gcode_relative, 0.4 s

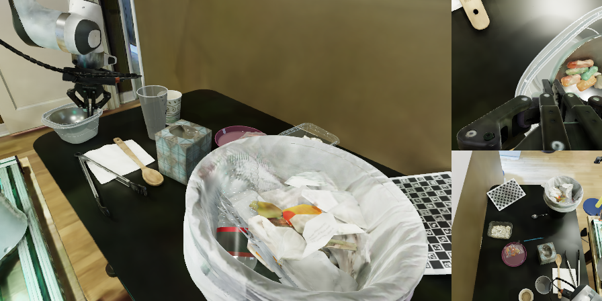R 308 413 78, -17 6 -98, -92 34 18, 3. Camera 126 -487 498, 55 62 -56, 76 -64 5

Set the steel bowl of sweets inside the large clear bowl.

G91 G1 X-0.1 Y-0.5 Z0.2 A0.0 B0.0 C0.0 S0.0
